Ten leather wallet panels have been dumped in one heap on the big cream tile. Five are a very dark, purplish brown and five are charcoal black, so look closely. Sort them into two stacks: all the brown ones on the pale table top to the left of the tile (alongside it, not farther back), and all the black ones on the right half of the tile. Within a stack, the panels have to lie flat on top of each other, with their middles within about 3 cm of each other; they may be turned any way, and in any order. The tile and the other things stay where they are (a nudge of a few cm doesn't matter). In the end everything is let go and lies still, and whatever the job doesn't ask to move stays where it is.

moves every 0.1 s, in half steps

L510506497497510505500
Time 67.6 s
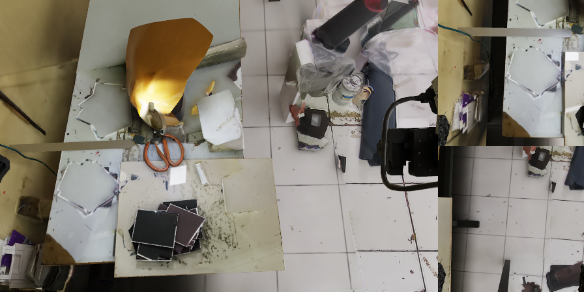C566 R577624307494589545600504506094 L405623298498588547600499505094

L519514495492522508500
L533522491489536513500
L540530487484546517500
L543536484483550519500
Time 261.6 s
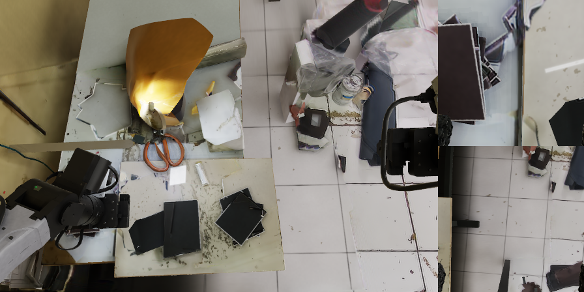C566 R577624307494589545600504506094 L440683290501599516600498504090

L552468500505488505500
L560470498505488505500
L574470498505490505500
L556480501504490505500
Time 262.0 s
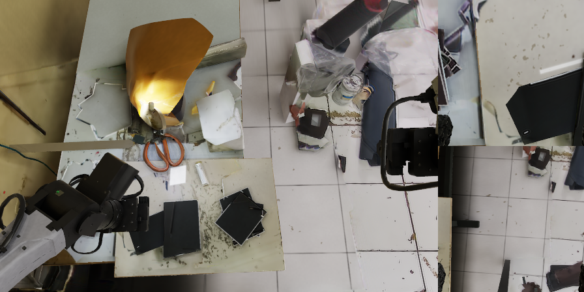C566 R577624307494589545600504506094 L452678289503598518600497502090

L554484499502488506500
L560484498502488508500
L574480498504490507500
L560484500504490507500
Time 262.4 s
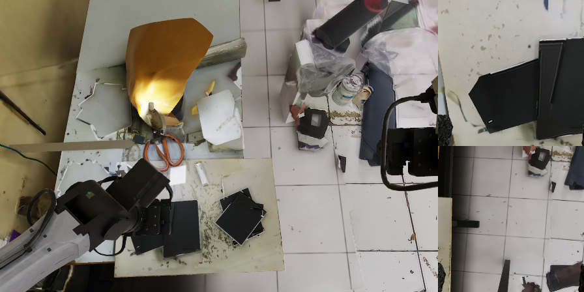C566 R577624307494589545600504506094 L463676287503598517600497502090

L548486501504488507500
L542488501502488508500
L544488502504490507500
L544488500504492507500
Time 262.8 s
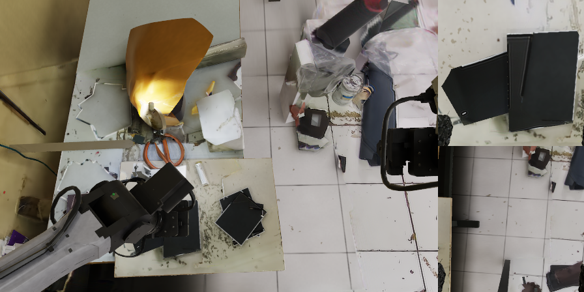C566 R577624307494589545600504506094 L471674285502599517600497503090

L534490501504492507500
L522494504504490507500
L516496506504492507500
L516496506504492507500
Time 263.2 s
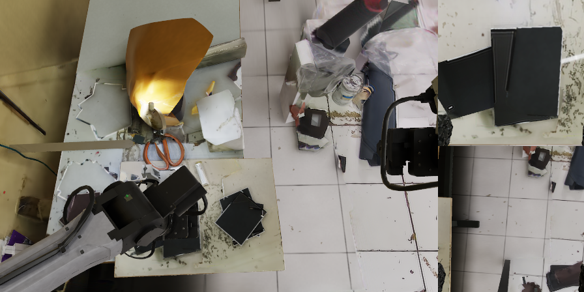C566 R577624307494589545600504506094 L475673285502599517600497504090

L518496505504494507500
L521494507504494507500
L518496505504494507500
L516496506506494507500
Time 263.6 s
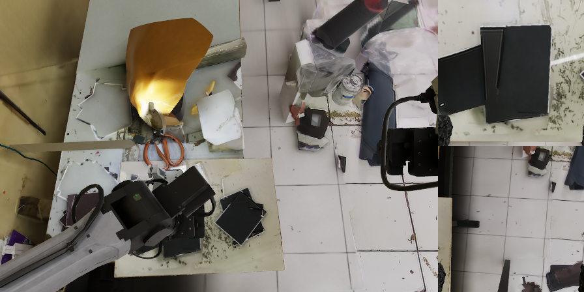C566 R577624307494589545600504506094 L478672284502599516600497505090

L510498506506494507500
L506498507504494507500
L505500509504494507500
L503500512504496507500
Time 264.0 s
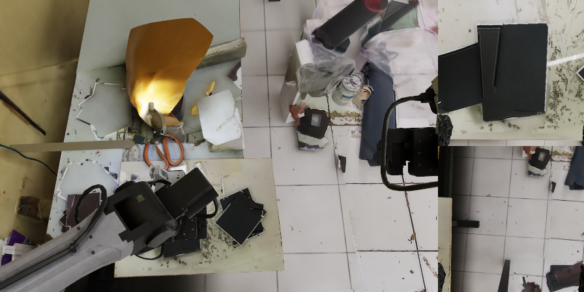C566 R577624307494589545600504506094 L479672284502599516600497505090

L503500510506496507500
L503500510506496507500
L502500508505496505500
L501500504
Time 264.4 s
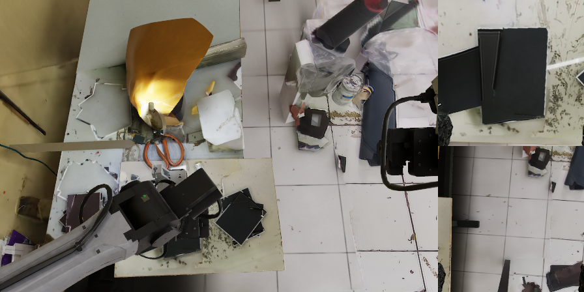C566 R577624307494589545600504506094 L479672285500598518600499506090

hold
hold
hold
hold
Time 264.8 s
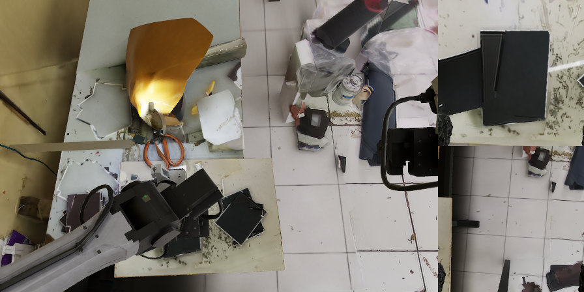C566 R577624307494589545600504506094 L479672285499598519600500507090

L503516503
L504532505499500502500
L505560509499500504500
L505576511502498506500
L505570509
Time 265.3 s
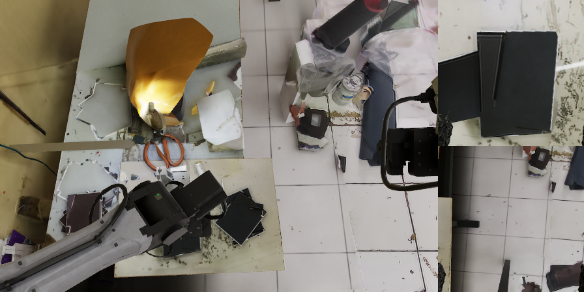C566 R577624307494589545600504506094 L479679286494598517600505508090

L504564507
L507554509
L504552507505498496500
L504542505
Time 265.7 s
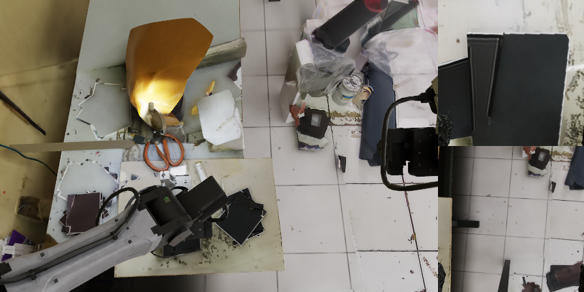C566 R577624307494589545600504506094 L479686286493598518599505509090

L504538505
L503534503
L501536502
L498532499
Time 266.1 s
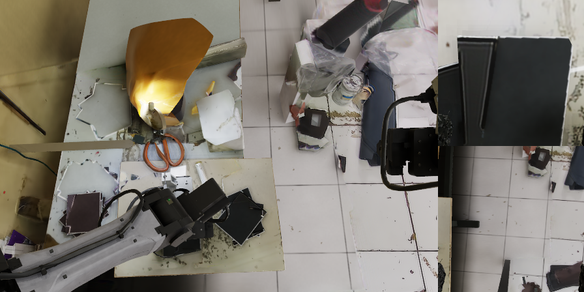C566 R577624307494589545600504506094 L480690287494598519599505509090

L498530501
L498530501
L498530499
L496530499
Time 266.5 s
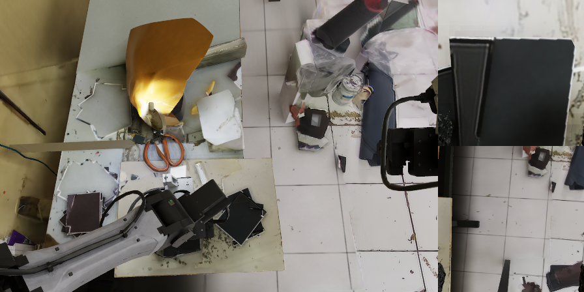C566 R577624307494589545600504506094 L480692287494598519599504509090

L496524499
L496520499
L495518497
L495518497
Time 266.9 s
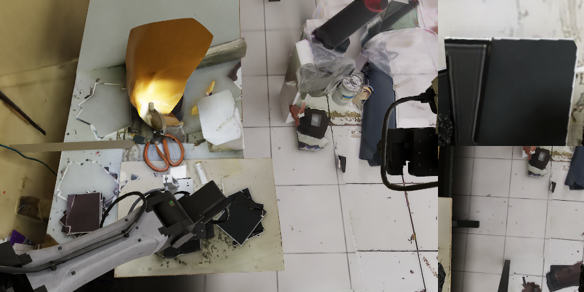C566 R577624307494589545600504506094 L480693287494598519599504509090

L495514497
L500506500
L500504500
hold
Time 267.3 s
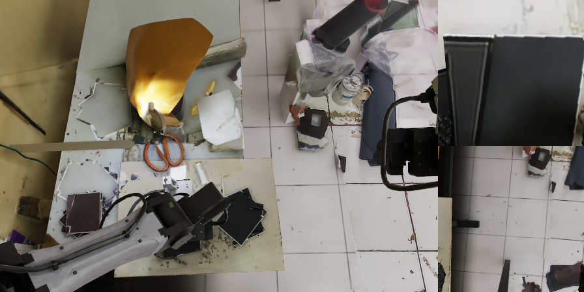C566 R577624307494589545600504506094 L480694287494598519600504509090

L498504499
L498504499
L498504499
L498504499
L498504499
L497504497
L497504497
L497504497
L497492497
L497482497
L497478497
L498476499
L498478499
L498480499
L498486499
L498490499
L498490499
L498490499
L498490499
L498490499
L499490498
L499490498
L499490498
L498490499
L498490501
L498490499
L499490498
L499490498
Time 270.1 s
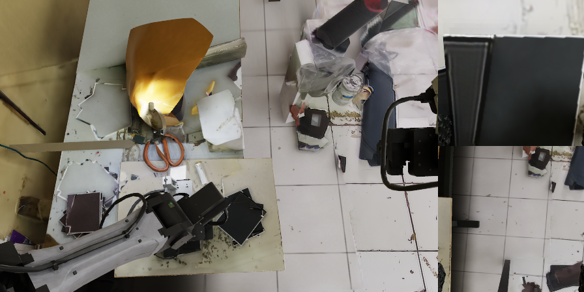C566 R577624307494589545600504506094 L480694287494598519599504509090

L500490500
L502492501
L505492505
L508492506
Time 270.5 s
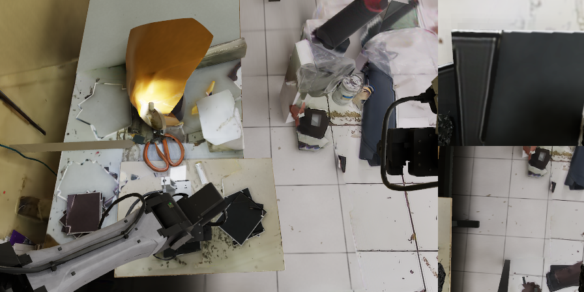C566 R577624307494589545600504506094 L479694286493598518599505509090

L508494506
L507496504
L505500505
L505504505
L505508505
L505512505
L505510505
L507510504
L505510503
L505510505
L505510505
L505510503
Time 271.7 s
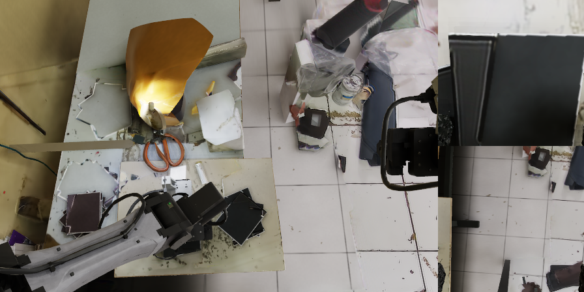C566 R577624307494589545600504506094 L480693287494598520600504509090

L502512499
L499512498
L497512497
L495512495
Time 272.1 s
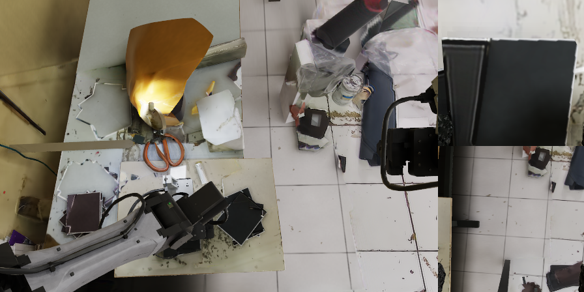C566 R577624307494589545600504506094 L480693287496598521600503509090

L492512494497500505500
L492510494497500505500
L495508495
L495508497
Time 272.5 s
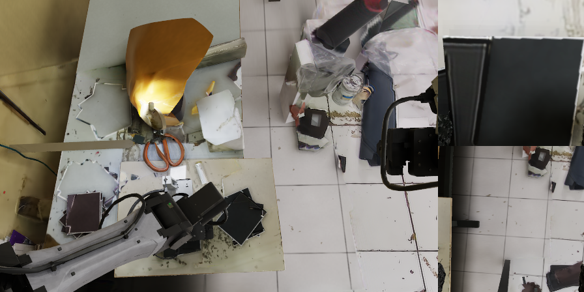C566 R577624307494589545600504506094 L480694287495598520600503509090

L496506499
L498506499
L498504499
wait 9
L498492499
L498480499
L498478499
L498476499
L498478499
L496480499
L496484499
L496490499
L498490499
L498490499
L498490499
L496490499
L496490499
L498490499
L498490499
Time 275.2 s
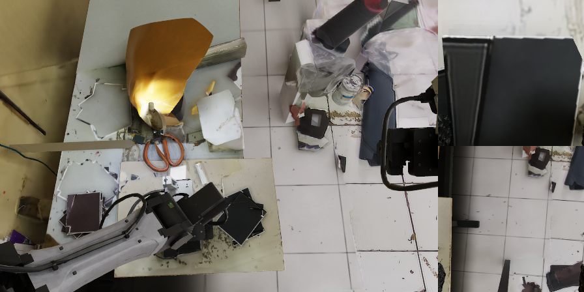C566 R577624307494589545600504506094 L480694287495598520600504509090

L498490499
L498490501
L501490502
L503492503
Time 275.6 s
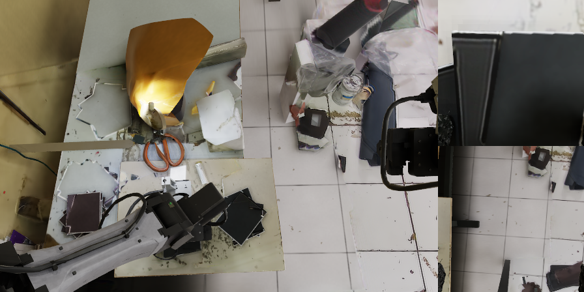C566 R577624307494589545600504506094 L479694286492598518599506509090

L505492505
L508492506
L508492506
L507498504
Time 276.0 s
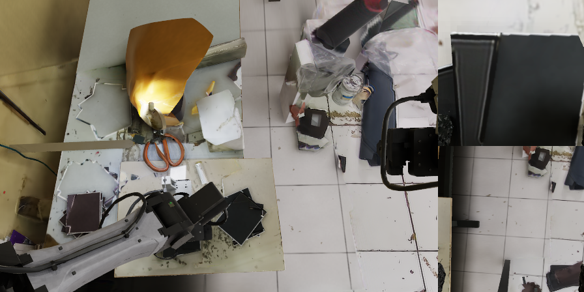C566 R577624307494589545600504506094 L479694286493598519599506509090

L505504503
L503506503
L503510503
L503510503
L505510503
L505510503
L505510503
L503510503
L505510503
L502510501
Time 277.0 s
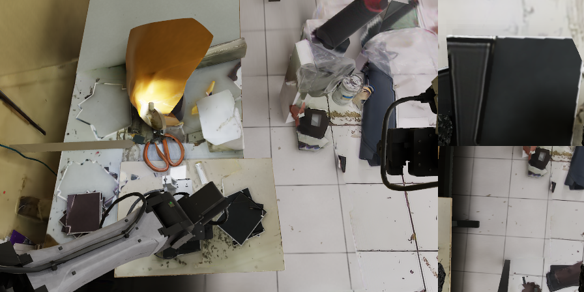C566 R577624307494589545600504506094 L480693287494598520599504509090

L499510498
L495510497
L495508497
L497504497
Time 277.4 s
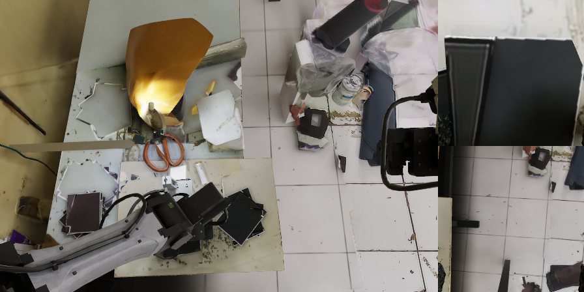C566 R577624307494589545600504506094 L480694287494598520600504509090

L497504497
L497504497
L497504497
L497504497
L498504499
L498504499
L498504499
L498504499
L498504499
L498504499
L498504499498500501482
L498504499498500501482
L497502497498502501489
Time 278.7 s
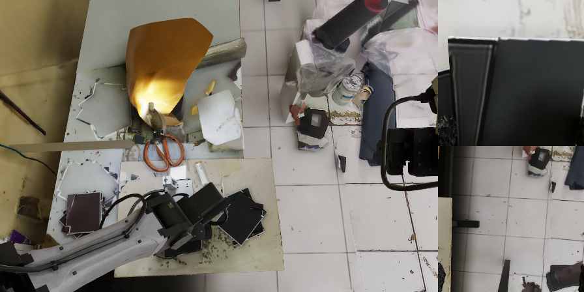C566 R577624307494589545600504506094 L480694287495598520600503509083

L498502494496502501489
L498502494498502501490
L499502496
L499502496
L497502497
L497502497
L497502497
L499502496
L499502496
L499502496
L497502497
L497502497
L497502497
L498502494
L498502494
L499484496
L501468496
L521438500496508501490
L543410505496516501490
L572406513498528499490
L584424510498536499490
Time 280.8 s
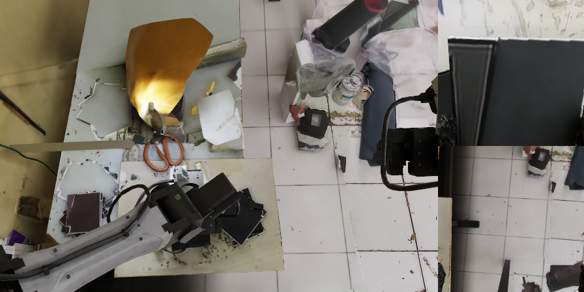C566 R577624307494589545600504506094 L488684290498597523600502503083

L569454501493536504490
L570472499491538505490
L578474505492540502490
L578476505494538500490
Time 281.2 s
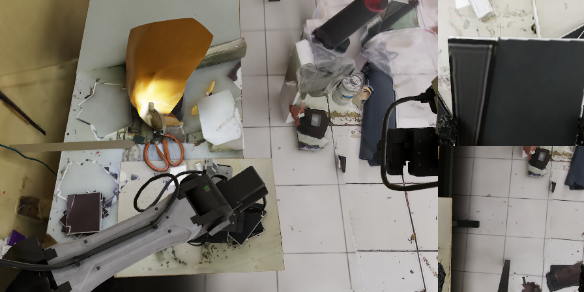C566 R577624307494589545600504506094 L499682292499598522599504486083

L582486504495540497490
L578494503495538497490
L565496502495532497490
L554504501495528497490
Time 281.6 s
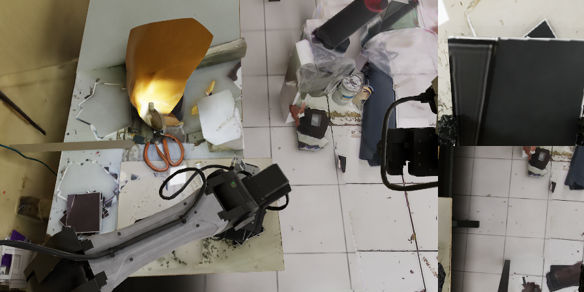C566 R577624307494589545600504506094 L510684294501598521596505471083

L543504498497524497490
L541504499496520495490
L539504499498516494490
L540500501499512490490
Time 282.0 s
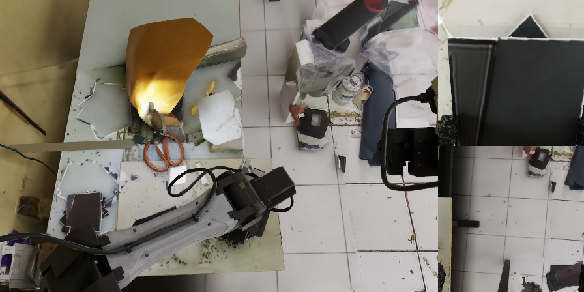C566 R577624307494589545600504506094 L511688293499598519593508464083

L538496504499508490490
L537492504501506487490
L535496505501506487490
L535496505501506487490
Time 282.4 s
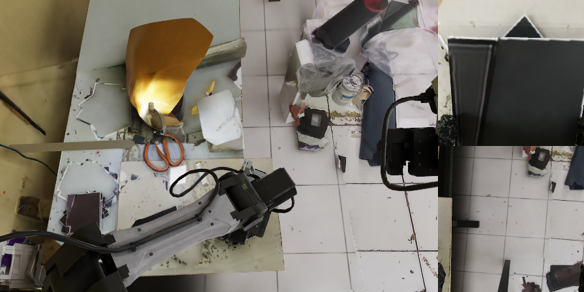C566 R577624307494589545600504506094 L512690294500598519593507463083

L532496502499506490490
L527502499498506492490
L525504499498506492490
L525500499497506490490
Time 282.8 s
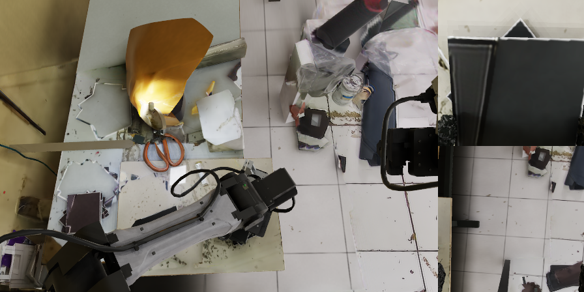C566 R577624307494589545600504506094 L513691294500598520593507463083

L524498497499506490490
L522496498498504492490
L520496497498504492490
L522492498498504492490
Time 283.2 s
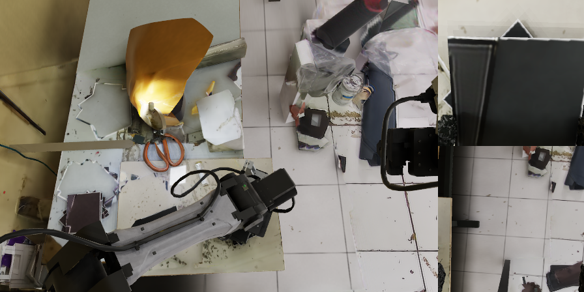C566 R577624307494589545600504506094 L513691294501598519593506463083

L522492498498504492490
L520492498498504492490
L519492501500504494490
L516490504501502496490
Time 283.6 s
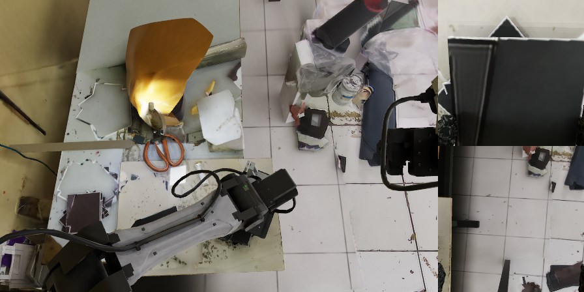C566 R577624307494589545600504506094 L515691293503598518592504461083

L512490505
L505494503
hold
hold
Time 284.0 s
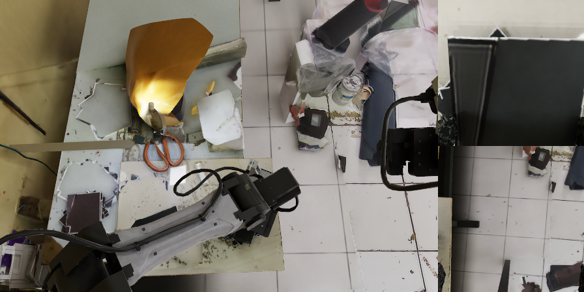C566 R577624307494589545600504506094 L516690294505598519592503461083

hold
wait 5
L498500499500500500514
L498500501500500500512
L498500501500500500509
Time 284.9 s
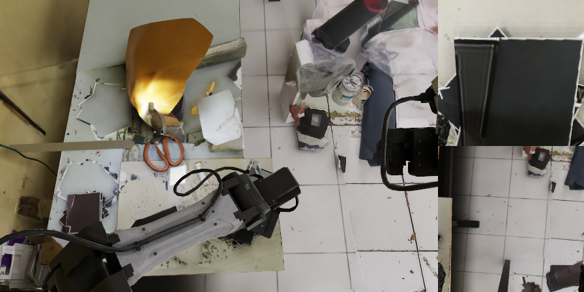C566 R577624307494589545600504506094 L516690294505598519592503461094

hold
hold
hold
L493482498500504500500
L489466497500506500500
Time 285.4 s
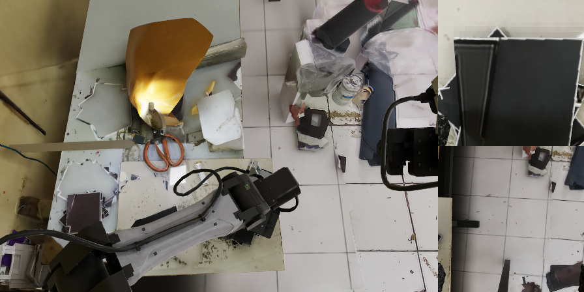C566 R577624307494589545600504506094 L516690294505598519592503460094

L476452494498522501500
L460440492498536501500
L442432485498548501500
L430430487498552499500
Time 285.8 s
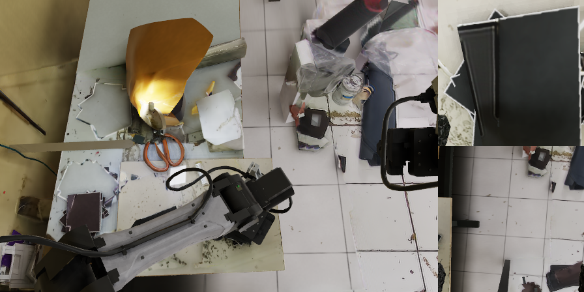C566 R577624307494589545600504506094 L511687291506598516583504445094

L420436489499554498500
L418446488499554498500
L415454485499554496500
L419458485500552494500
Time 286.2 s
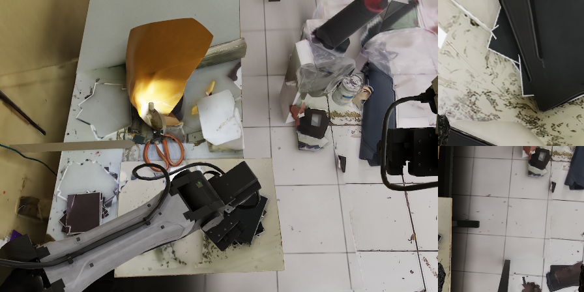C566 R577624307494589545600504506094 L497682288506599512567505426094

L437460491502544491500
L442462492503540489500
L437464491503538489500
L426466488503536489500
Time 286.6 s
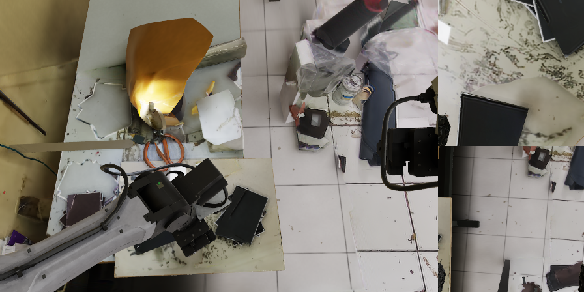C566 R577624307494589545600504506094 L484679286508599509552503415094

L451468495505526488500
L459468495505522488500
L462474492504520491500
L456478490502516491500
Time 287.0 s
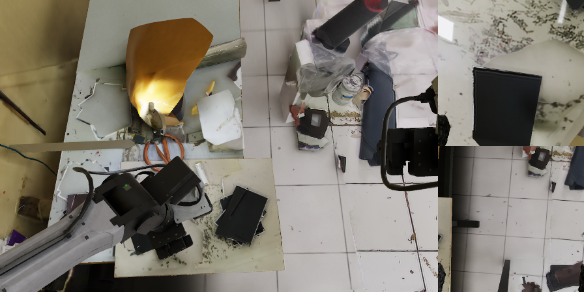C566 R577624307494589545600504506094 L476677284511599509543503410094

L459476493502512491500
L467476493502510491500
L479480493502508493500
L481482493500506494500
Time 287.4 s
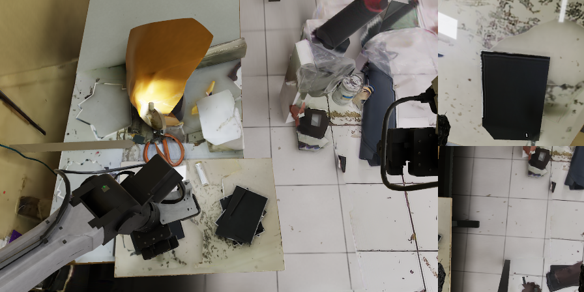C566 R577624307494589545600504506094 L471676284513599509538504408094

L481484491500504494500
L476484490500502494500
L476482490500502494500
L479480491500502494500
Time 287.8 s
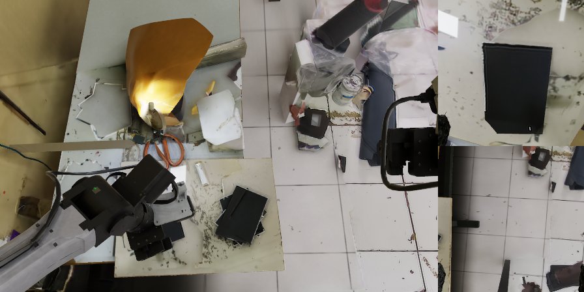C566 R577624307494589545600504506094 L469675284514599510537504407094

L481482491
L485486490
L489488489
L490488488
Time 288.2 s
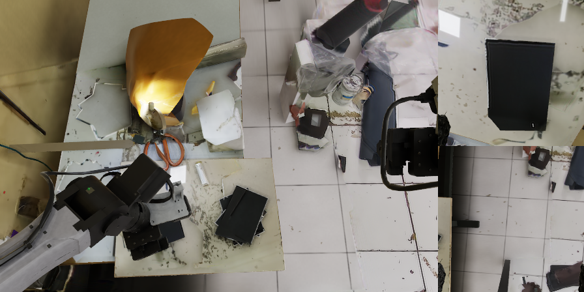C566 R577624307494589545600504506094 L467675284514598510536505407094

L490486488
L493486490
L493488491
L496494493
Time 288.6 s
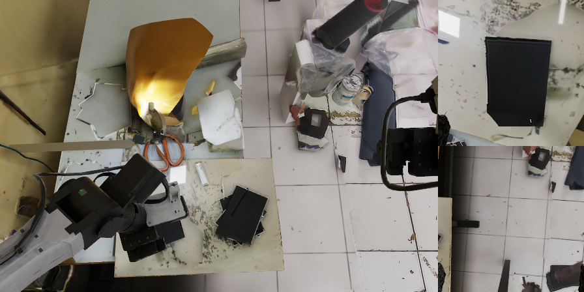C566 R577624307494589545600504506094 L467673283516598510537504407094

L496500495
hold
hold
hold
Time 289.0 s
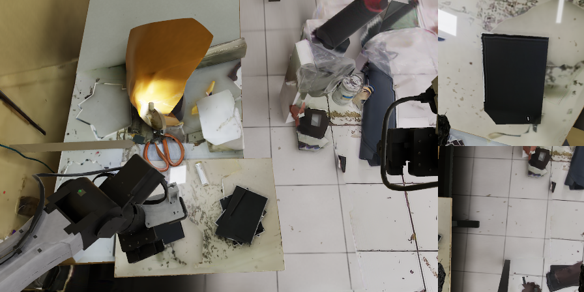C566 R577624307494589545600504506094 L466673282516598509537503407094

hold
L505518505
L510538507
L515562510
L522572519501500496500
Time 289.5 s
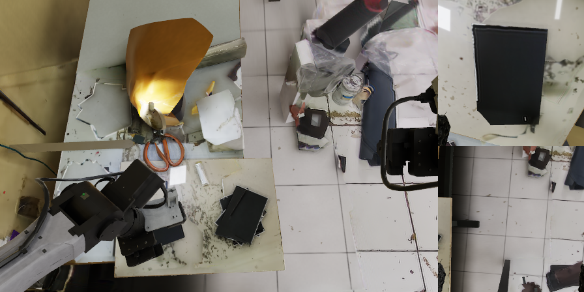C566 R577624307494589545600504506094 L465678281514599507537501407094

L525574522
L525558524
L524546525505500495500
L523540523507500494500
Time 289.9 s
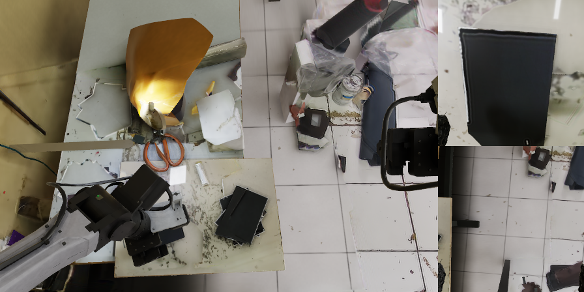C566 R577624307494589545600504506094 L466686281515599506536500407094

L518542520
L515540517
L515530517
L515528517
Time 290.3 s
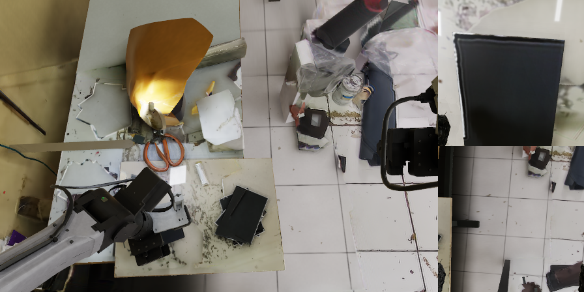C566 R577624307494589545600504506094 L467690282516598507536501407094

L513528515
L512532513
L511532511
L511530511
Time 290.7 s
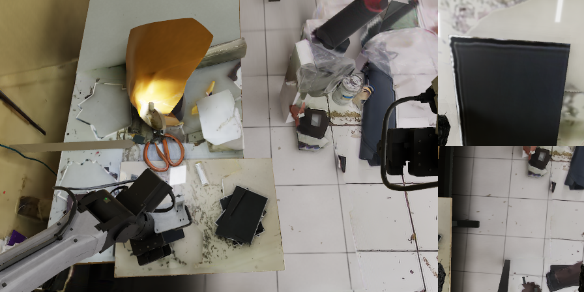C566 R577624307494589545600504506094 L467692282516598507536501407094

L511526511
L510520512
L509518510
L509518510
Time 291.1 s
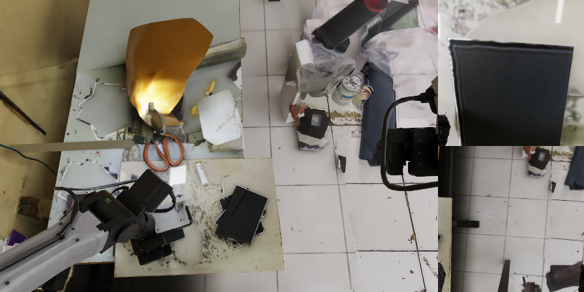C566 R577624307494589545600504506094 L467693282516598508536501407094

L509518510
L508518508
L506514507
L505506505
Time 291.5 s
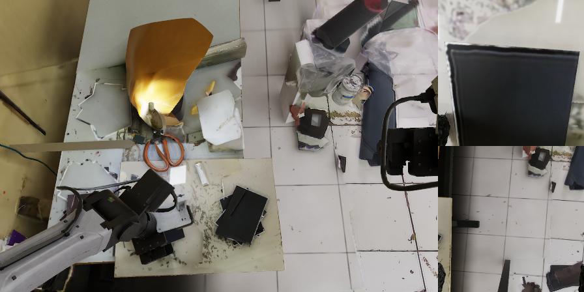C566 R577624307494589545600504506094 L468694283516598507536501407094

L505504505
L505506505
L505506505
L505504505
L503506503
L502504499
